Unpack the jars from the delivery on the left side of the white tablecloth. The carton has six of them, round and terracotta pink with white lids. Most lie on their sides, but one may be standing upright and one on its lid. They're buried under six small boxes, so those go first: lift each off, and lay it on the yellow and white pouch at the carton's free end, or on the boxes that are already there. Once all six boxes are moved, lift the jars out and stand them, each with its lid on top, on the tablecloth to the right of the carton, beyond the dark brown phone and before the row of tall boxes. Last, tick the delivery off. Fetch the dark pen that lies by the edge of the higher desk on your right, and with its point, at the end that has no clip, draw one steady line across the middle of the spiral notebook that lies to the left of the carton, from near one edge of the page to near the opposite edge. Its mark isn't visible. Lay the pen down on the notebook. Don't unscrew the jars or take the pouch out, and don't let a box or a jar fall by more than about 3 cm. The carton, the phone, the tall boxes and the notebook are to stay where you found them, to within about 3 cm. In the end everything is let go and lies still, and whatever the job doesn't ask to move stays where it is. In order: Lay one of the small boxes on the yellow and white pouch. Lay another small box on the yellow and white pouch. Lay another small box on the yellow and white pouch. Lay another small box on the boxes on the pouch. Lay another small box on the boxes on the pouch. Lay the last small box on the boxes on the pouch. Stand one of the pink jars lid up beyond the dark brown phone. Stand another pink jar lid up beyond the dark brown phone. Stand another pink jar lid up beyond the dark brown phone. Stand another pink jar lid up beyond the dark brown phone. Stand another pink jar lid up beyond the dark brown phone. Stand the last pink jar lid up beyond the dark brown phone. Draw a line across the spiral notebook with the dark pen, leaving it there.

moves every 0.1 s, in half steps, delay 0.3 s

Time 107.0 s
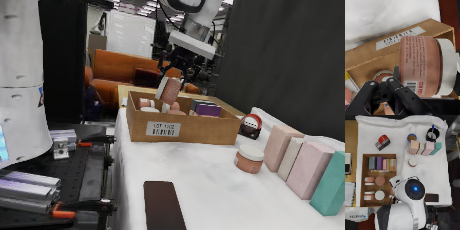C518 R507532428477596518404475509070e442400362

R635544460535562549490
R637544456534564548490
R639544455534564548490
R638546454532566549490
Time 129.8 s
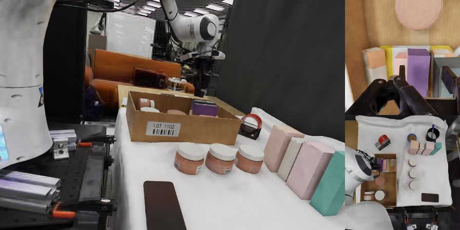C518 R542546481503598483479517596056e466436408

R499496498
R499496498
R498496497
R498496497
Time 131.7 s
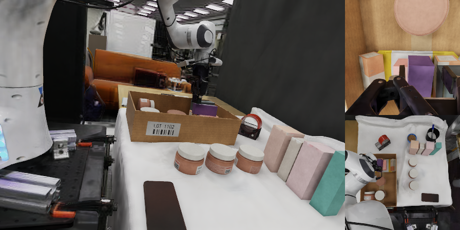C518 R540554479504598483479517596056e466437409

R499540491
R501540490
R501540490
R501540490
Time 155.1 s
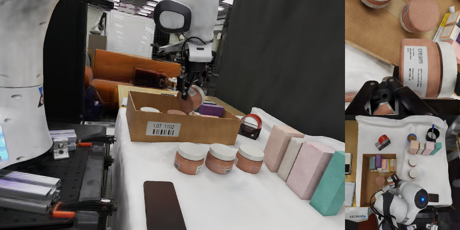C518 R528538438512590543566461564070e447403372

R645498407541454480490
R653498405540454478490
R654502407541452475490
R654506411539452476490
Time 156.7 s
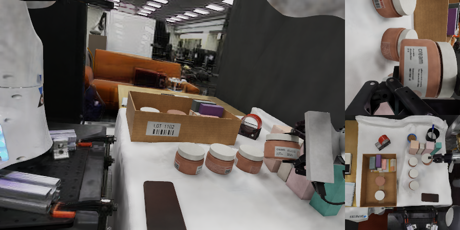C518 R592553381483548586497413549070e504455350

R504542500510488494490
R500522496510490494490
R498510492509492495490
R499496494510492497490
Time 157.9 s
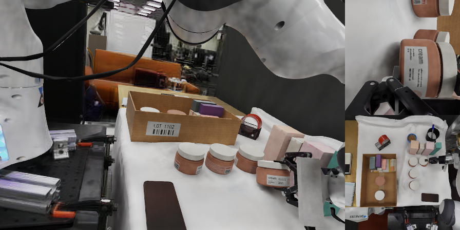C518 R592573381477545586491411545070e508478345

R500492500
R499492503
R500492504
R500492504
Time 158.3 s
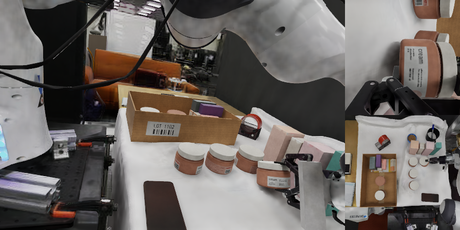C518 R592573380476544587489410543070e508480343

R500494504
R499496503
hold
hold
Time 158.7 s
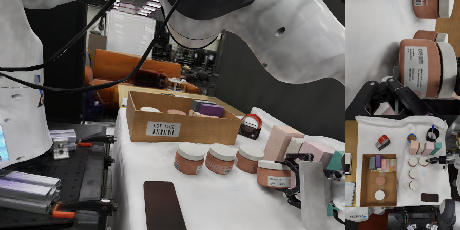C518 R592572381476544587488410542070e508481343

hold
R498498501499502503519
R498498501499502503519
R498498501499502503519
R500498500498502501513
hold
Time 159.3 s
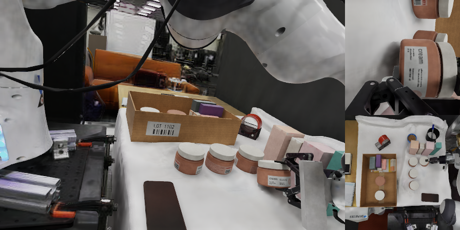C518 R592572381476544587488410542073e508481343

hold
hold
hold
hold
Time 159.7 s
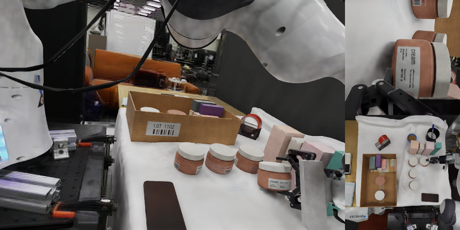C518 R592572381476543587488410542089e508480343

R500504500
R503504501
R503504501
R508504479
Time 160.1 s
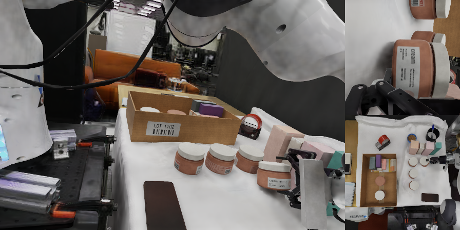C518 R592571381476543587489410542089e508480343

R514504454
R519496435
R522490421498502501500
R511456437494506506500
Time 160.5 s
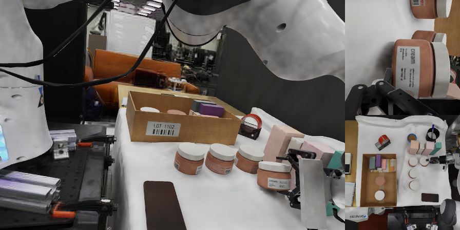C518 R592572380476544587489410543089e508479343

R501454460494506506500
R491416482489512509500
R473396514481520514500
R469410521479520512500
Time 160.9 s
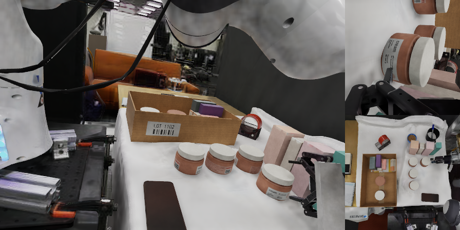C518 R596569372480545587491411544089e507480339

R447398544474526516500
R418430578472534519500
R395458608469540521500
R369486631468544524500
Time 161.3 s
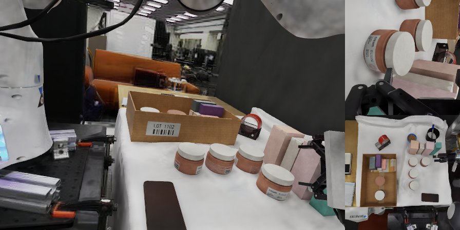C518 R597555371486551585500414552089e505461345

R344514639468546529500
R329536634469548530500
R337536625470550528500
R364514622470548523500
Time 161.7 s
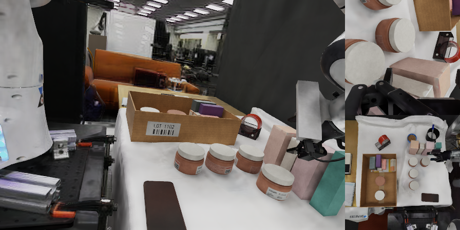C518 R592544389497564577514424564089e495436359

R389492626471548518500
R404480631472548515500
R413478635472546515500
R417482637472546515500
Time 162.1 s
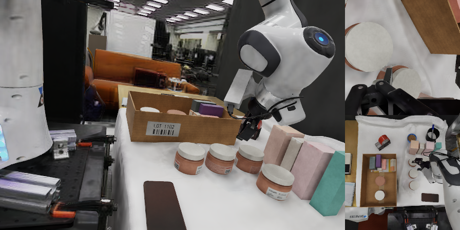C518 R568551411503577564540441570089e478420373

R420488635472544515500
R428492632472544515500
R457492594480532510500
R463494590480532510500
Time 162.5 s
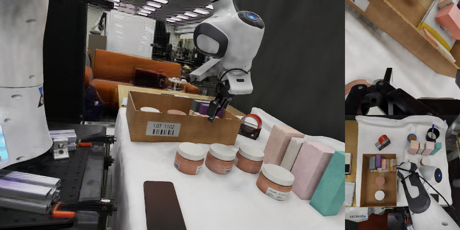C518 R551550432509587548561457567089e465414381

R488494557486524508500
R480496575482528509500
R491498562485522507500
R472504592480528510500
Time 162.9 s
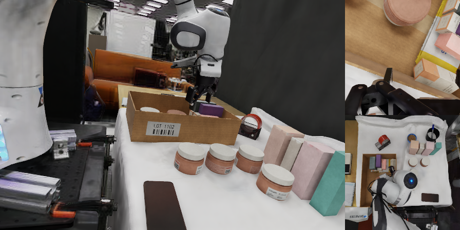C518 R538550449509593536574470560089e456413389

R458508619475532513500
R447508644470538516500
R448514653467540515500
R457520648464542515500
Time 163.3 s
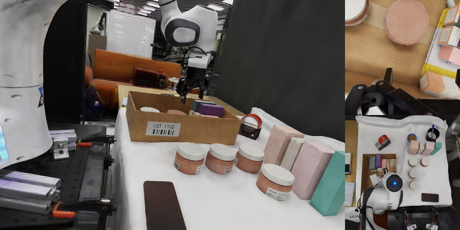C518 R530548458508596527583478552089e450414393

R485532607467538511500
R513542572469532507500
R533536539476520503500
R540526523484510500500
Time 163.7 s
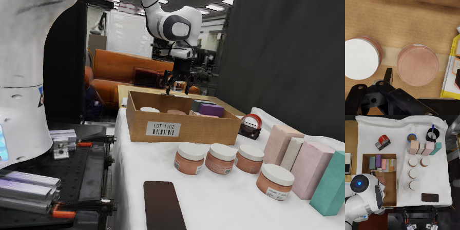C518 R515549477501599512593494536089e443419403

R536514518490504499500
R529504517493502500500
R523500519
R523500519
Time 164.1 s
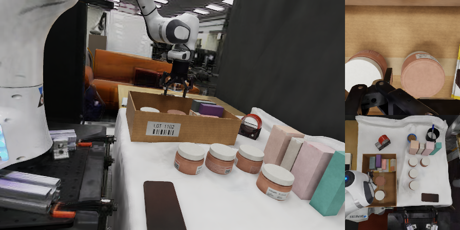C518 R515553482499600503597500526089e442426411

R522500521
R518498522
R512496521
R504492519
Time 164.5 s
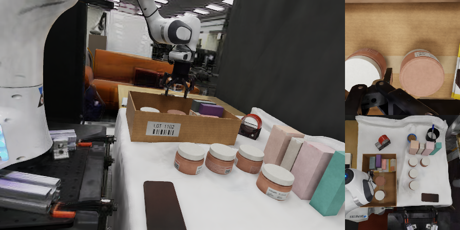C518 R516554482498600500597502525089e442428412

R500492512
R498494504
R496496500
R496498498
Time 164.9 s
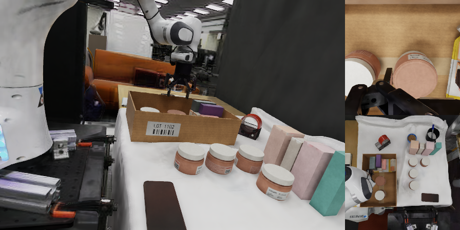C518 R518554484500600499597501525089e443430414

R495500496
R495500496
R496498498
R496498498
R496498498
R496498498
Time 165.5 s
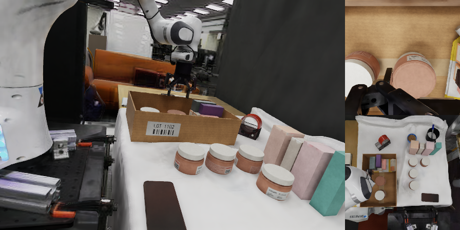C518 R518554485500600499597501526089e443430414

R496498498
R496496498
R496518498
R496540498
R500562500
R505578501
R509588504
R511594507
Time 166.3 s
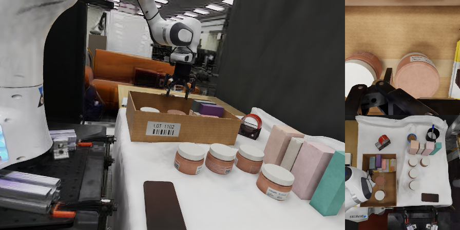C518 R517555484498600499597502526089e444430414

R511592507
R512588512
R514564512
R517542516505496497500
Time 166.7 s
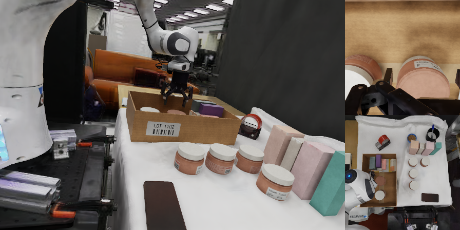C518 R516566482498600498597502525089e446434416

R518524510505496497500
R517516501505498497500
R516512492
R516514483
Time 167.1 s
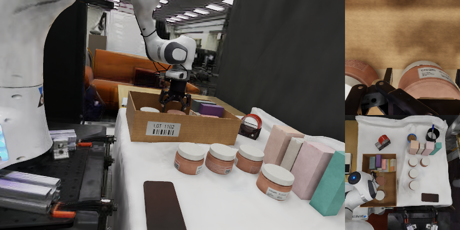C518 R516574482499600498597502525089e447438419

R513512476
R511508472
R509504480
R506500487
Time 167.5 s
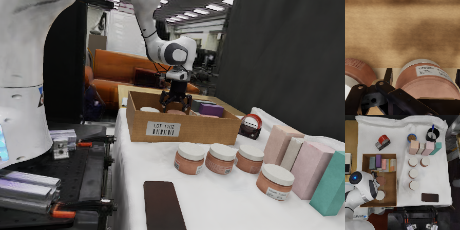C518 R517575480500600498597501525089e447438419

R503498493
R502500496
hold
hold
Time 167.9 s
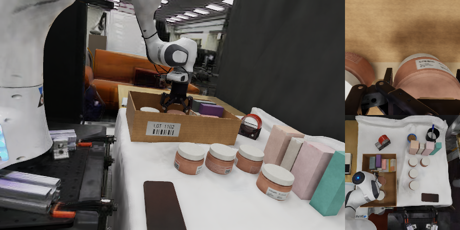C518 R518576478500600498597500525089e448438418

R503500498
R503500498
hold
hold
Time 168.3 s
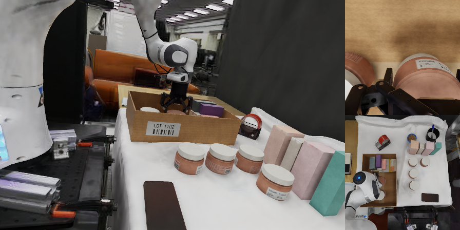C518 R518576478500600500597500525089e448438418

hold
hold
hold
hold
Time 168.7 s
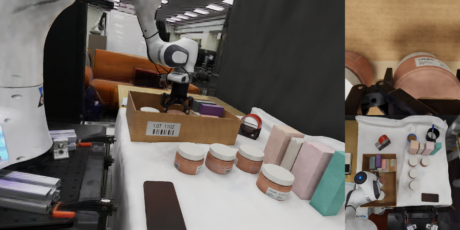C518 R518576477500600500597500525089e448438418

hold
hold
hold
hold
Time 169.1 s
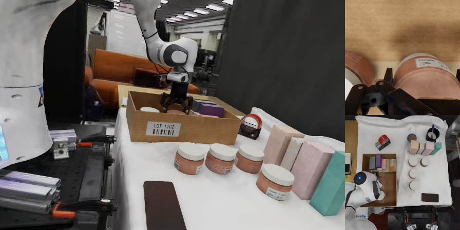C518 R518575477500600500597500526089e447438418

hold
R500500500500500500460
R500500500500500500460
R500500500500500500460
R500502500500500500460
R500502500500500500460
hold
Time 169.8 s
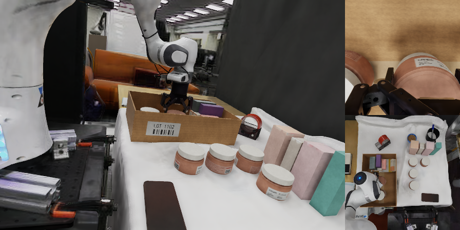C518 R518575477500600500597500526086e447437418

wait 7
R495470496
R492440491
R491394489
R489352490501500502490
R487324482505500504490
R484314474506502506490
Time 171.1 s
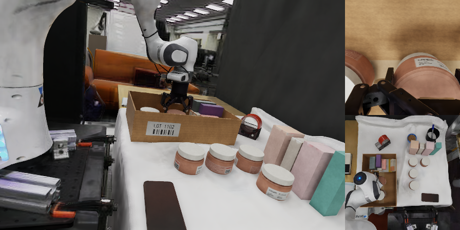C518 R518574477501600500597499526086e446436417

R489332436512502509490
R494356405521502511490
R500402369529500513490
R504436348534498514490
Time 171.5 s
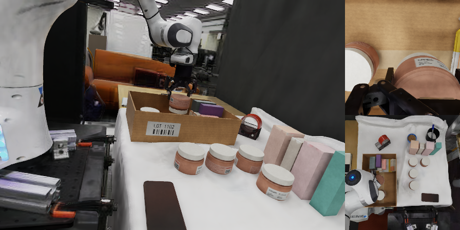C518 R519553477501600504596498526086e443424409

R507464341542498515490
R508476343545498512490
R510478351547496511490
R511476360548496510490
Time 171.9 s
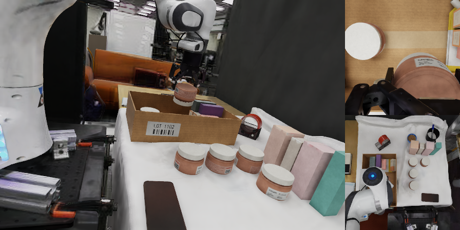C518 R522541460496599516597500525086e445412392

R516472369547496509490
R517470373548496510490
R519468374548498510490
R525470372550498509490
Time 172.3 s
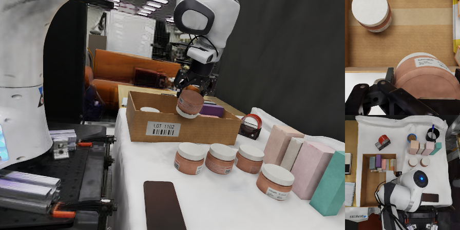C518 R525542437490594534597501524086e449406379

R530470372550498509490
R535474369549498508490
R541482367547500509490
R547490366545500508490
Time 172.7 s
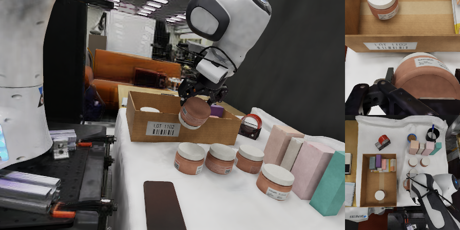C518 R527542413484582555597502525086e454405369

R552496363543498509490
R556502361541496510490
R554520362542496512490
R554538365543496514490
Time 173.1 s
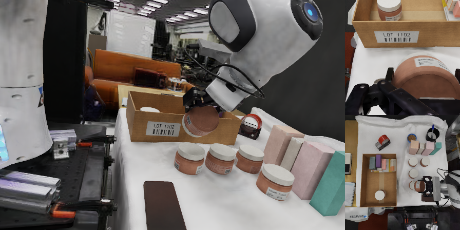C518 R529539391482565574597500524086e464408363

R544582399539494514490
R536618432536492513490
R524634469531490512490
R516632492526490512490
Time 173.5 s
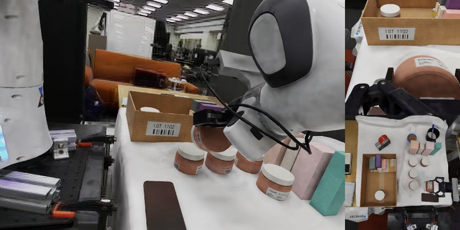C518 R534541370481547586597498522086e482420358

R515602502520490509490
R517572501514492508490
R519532496509494504490
R519504493507496503490
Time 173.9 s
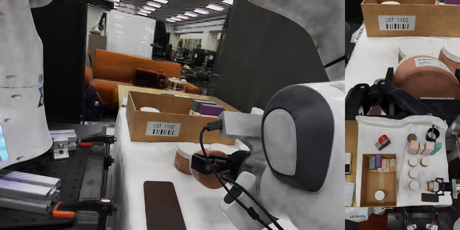C518 R536558364479535591597499523086e497439352

R517490490505498501490
R515490491
R511490491
R508492493505498504490
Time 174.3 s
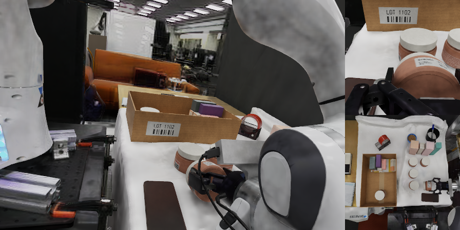C518 R536568365476531592597500525086e503450350

R506492494505498504490
R502494496503498505490
hold
hold
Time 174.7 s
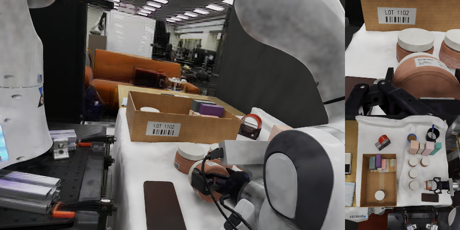C518 R538567365476530592597498525086e503450349

R496498500
R496498500
R496498500
hold
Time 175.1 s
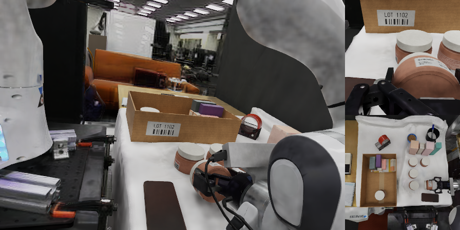C518 R538567364476529593597500525086e503451348

hold
hold
hold
R500498500500500500514
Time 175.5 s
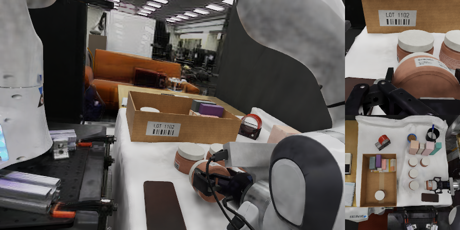C518 R538567364475529592597501526086e503451348

hold
hold
hold
hold
hold
